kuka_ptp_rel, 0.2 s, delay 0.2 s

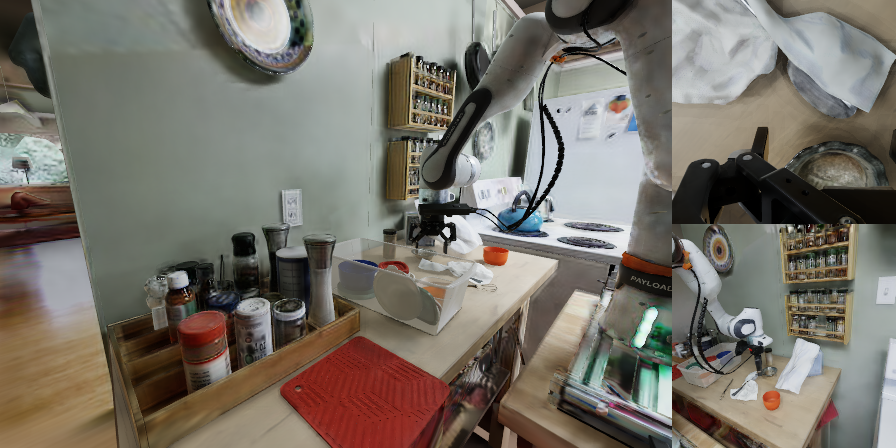R joints 3 16 -7 -137 3 151 38, 490 -41 41, -2 1 -100, 73 69 -1, 88. Camera 32 756 326, 75 -63 -20, -64 -76 -1

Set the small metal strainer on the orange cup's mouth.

PTP_REL {A1 0.01, A2 0.22, A3 0.02, A4 -0.01, A5 0.05, A6 0.19, A7 -0.03}
GRIP(87.8)
